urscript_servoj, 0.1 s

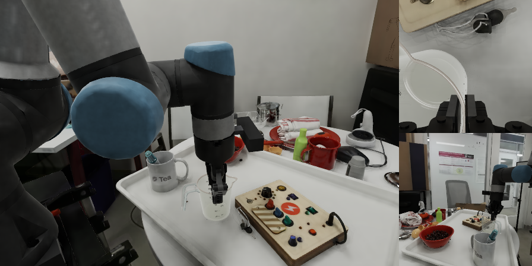R joints -219 -74 148 -165 -85 -2, 349 -82 100, 6 7 -100, -60 -80 -9, 4. Camera 90 -358 406, 58 71 -39, 75 -66 -8
servoj([-3.8224, -1.2859, 2.5897, -2.8781, -1.4814, -0.0377])
rq_move(242)

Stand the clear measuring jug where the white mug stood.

servoj([-3.8212, -1.2454, 2.5937, -2.9167, -1.4817, -0.0390])
rq_move(254)
